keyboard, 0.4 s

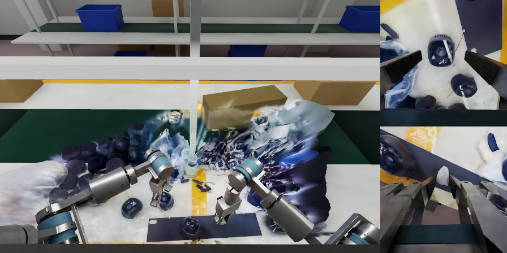R 145 861 276, 0 100 0, 90 0 44, 30. L -128 873 383, 0 100 0, -36 0 -93, 92. Base. Camera 933, 0 70 71, 100 0 0

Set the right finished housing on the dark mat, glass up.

R> x14 L> a5 r2 w6 z2
